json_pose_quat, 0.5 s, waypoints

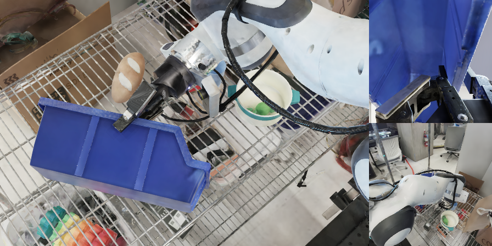R 713 198 133, -13 97 -20, -14 18 97, 29. Camera 337 332 855, 38 -28 -88, -60 -80 0
{"arm": {"position": [0.713, 0.198, 0.133], "rotation": [0.006, 0.094, -0.768, -0.633], "gripper": 0.029}}

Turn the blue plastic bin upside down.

{"arm": {"position": [0.711, 0.202, 0.134], "rotation": [0.012, 0.093, -0.760, -0.644], "gripper": 0.044}}
